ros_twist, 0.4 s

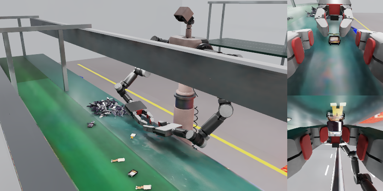R 312 15 39, -7 96 -25, -100 -6 3, 30. L 307 49 40, 7 -96 -27, -100 -6 -3, 106. Base. Camera 1095 1452 855, -43 -84 -34, -89 46 0

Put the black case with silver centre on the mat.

right_twist: {linear: {x: -0.005, y: -0.001, z: -0.009}, angular: {x: -0.01, y: -0.01, z: 0.01}}
right_gripper: {position: 0.029}
left_twist: {linear: {x: 0.000, y: -0.001, z: 0.004}, angular: {x: 0.00, y: 0.00, z: 0.00}}
left_gripper: {position: 0.106}
cmd_vel: {linear: {x: 0.000, y: 0.000}, angular: {z: 0.000}}
